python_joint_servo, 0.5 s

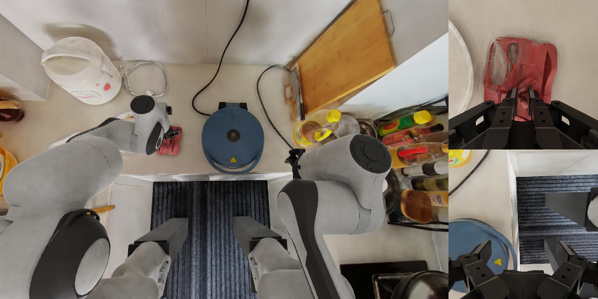R joints -1 -41 0 -154 1 112 46, 322 -261 307, -2 2 -100, -100 4 2, 85. L joints 2 20 -9 -131 7 150 -57, 527 197 63, -1 1 -100, 1 -100 -1, 13. Camera 270 -8 921, 22 -7 -97, -2 -100 6
right.servo_j([-0.017, -0.716, 0.000, -2.689, 0.019, 1.947, 0.801])
right.gripper.move(0.085)
left.servo_j([0.040, 0.354, -0.152, -2.283, 0.115, 2.621, -1.001])
left.gripper.move(0.013)

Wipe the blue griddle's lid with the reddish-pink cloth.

left.servo_j([0.033, 0.124, -0.195, -2.251, 0.035, 2.363, -0.982])
left.gripper.move(0.000)
